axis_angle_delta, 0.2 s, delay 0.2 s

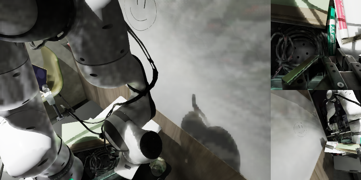R 217 -79 47, 2 47 -88, 94 -31 -15, 24. Camera 31 -362 757, 50 51 -70, 71 -70 0

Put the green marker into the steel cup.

position: -0.1 -0.6 -0.6; rotation: -0.61 0.00 0.80 2.2; gripper: 2.5
